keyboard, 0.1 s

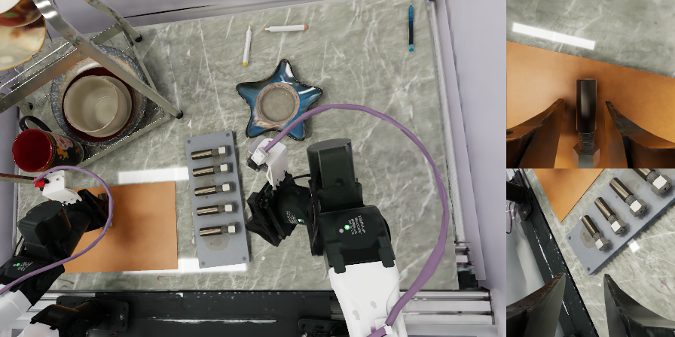R -72 526 -29, -84 53 8, 43 58 69, 43. L -497 681 -16, -19 75 63, 96 2 26, 45. Camera 707, -14 98 10, 99 14 0

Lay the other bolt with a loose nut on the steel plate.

L> f2
